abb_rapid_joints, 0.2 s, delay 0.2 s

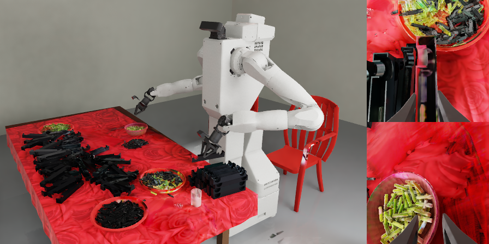R joints 43 -35 -42 94 -55 -39 24, 315 -689 121, 74 6 -67, -25 -90 -36, 27. L joints -24 58 -19 -134 70 36 -44, 363 235 152, 59 -11 -80, -20 -98 -1, 22. Camera 1347 1508 926, -52 -78 -34, -83 56 0
T_ROB_R: MoveAbsJ [43.0,-34.7,-42.4,94.3,-54.6,-39.0,23.7], vmax, fine, tool0;
T_ROB_R: g_MoveTo 26.6;
T_ROB_L: MoveAbsJ [-23.8,57.9,-19.2,-134.3,70.1,35.8,-44.0], vmax, fine, tool0;
T_ROB_L: g_MoveTo 22.1;

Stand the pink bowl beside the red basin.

T_ROB_R: MoveAbsJ [42.9,-35.8,-42.7,92.8,-54.3,-39.1,24.0], vmax, fine, tool0;
T_ROB_R: g_MoveTo 26.5;
T_ROB_L: MoveAbsJ [-23.5,58.4,-19.6,-134.3,70.4,35.6,-44.1], vmax, fine, tool0;
T_ROB_L: g_MoveTo 0.0;
